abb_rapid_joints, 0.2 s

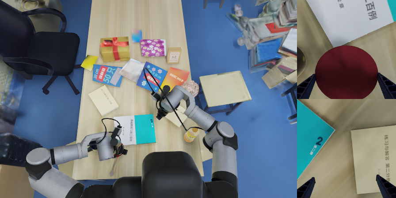R joints -70 -31 48 -74 -61 87 -84, 469 -75 150, 16 14 -98, 70 -72 0, 89. L joints -55 76 -74 -131 55 66 33, 269 218 99, 16 -6 -99, -34 -94 0, 90. Camera 63 29 1275, 40 -1 -92, -4 -100 -1
T_ROB_R: MoveAbsJ [-70.0,-30.7,47.9,-73.7,-61.0,86.8,-84.3], vmax, fine, tool0;
T_ROB_R: g_MoveTo 89.1;
T_ROB_L: MoveAbsJ [-54.6,75.7,-74.3,-130.7,55.4,66.2,32.6], vmax, fine, tool0;
T_ROB_L: g_MoveTo 90.1;

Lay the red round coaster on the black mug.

T_ROB_R: g_MoveTo 88.1;
T_ROB_L: MoveAbsJ [-53.6,81.8,-73.8,-130.1,58.2,61.4,38.1], vmax, fine, tool0;
T_ROB_L: g_MoveTo 50.0;
